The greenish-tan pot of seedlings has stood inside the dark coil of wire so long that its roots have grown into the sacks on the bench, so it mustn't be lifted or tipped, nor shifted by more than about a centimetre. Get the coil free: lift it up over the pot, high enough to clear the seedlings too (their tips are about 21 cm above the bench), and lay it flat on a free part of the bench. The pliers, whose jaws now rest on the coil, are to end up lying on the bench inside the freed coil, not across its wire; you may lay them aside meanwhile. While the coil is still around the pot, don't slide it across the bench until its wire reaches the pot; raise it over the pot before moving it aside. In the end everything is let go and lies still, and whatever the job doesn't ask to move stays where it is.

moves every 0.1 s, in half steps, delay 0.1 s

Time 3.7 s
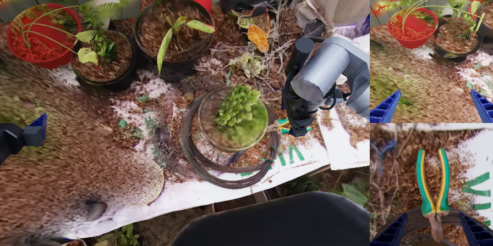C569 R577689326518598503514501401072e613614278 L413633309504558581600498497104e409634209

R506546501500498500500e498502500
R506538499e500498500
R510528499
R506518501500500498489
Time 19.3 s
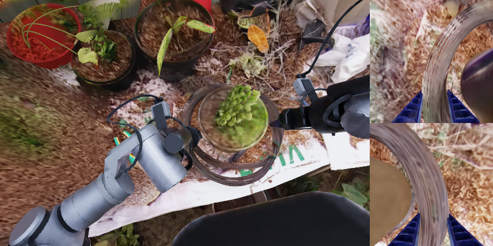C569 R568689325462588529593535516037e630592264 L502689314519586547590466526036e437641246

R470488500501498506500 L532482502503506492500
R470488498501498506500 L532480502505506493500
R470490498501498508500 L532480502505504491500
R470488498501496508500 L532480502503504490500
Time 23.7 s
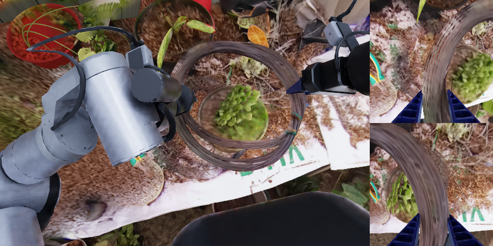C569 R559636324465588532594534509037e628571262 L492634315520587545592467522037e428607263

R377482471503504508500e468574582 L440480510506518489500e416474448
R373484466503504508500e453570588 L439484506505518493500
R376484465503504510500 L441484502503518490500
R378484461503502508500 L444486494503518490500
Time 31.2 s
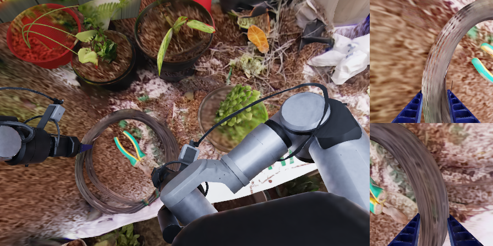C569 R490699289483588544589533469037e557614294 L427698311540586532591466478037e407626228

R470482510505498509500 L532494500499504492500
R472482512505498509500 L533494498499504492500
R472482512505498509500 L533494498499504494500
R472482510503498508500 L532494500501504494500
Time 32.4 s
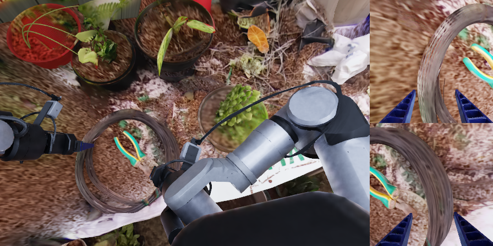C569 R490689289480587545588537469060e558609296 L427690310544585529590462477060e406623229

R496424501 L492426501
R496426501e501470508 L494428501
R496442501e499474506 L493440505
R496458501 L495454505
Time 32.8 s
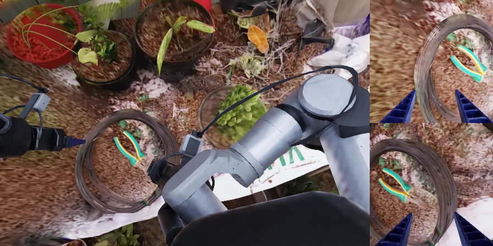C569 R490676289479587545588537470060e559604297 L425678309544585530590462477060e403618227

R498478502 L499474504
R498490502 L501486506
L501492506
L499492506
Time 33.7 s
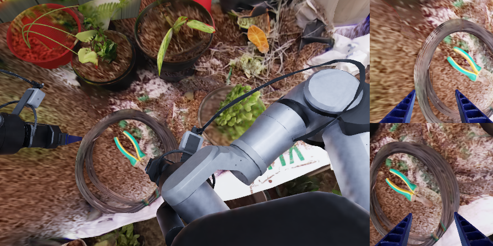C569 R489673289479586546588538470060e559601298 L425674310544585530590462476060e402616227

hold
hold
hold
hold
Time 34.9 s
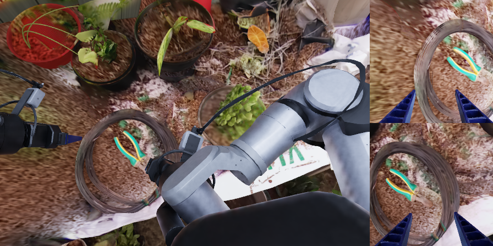C569 R489673289479586546588538470060e559601298 L425674310544585531590462476060e402616227

done
